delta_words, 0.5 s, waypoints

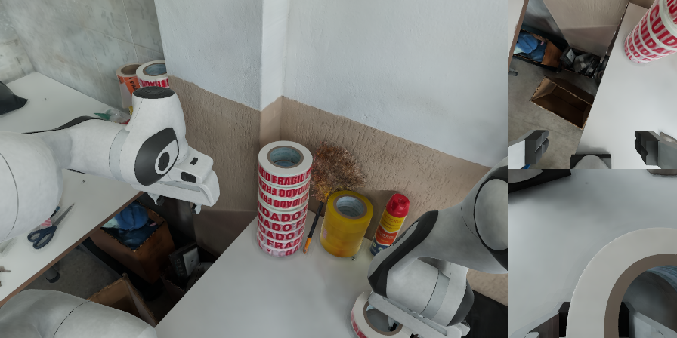R 365 827 338, -17 96 -24, -79 1 61, 33. L -173 555 512, -1 100 -1, 96 0 -28, 78. Camera 873, 0 66 75, 100 0 0

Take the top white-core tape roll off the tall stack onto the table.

R right 1 down 6 away 13 tipaway 0 close 33
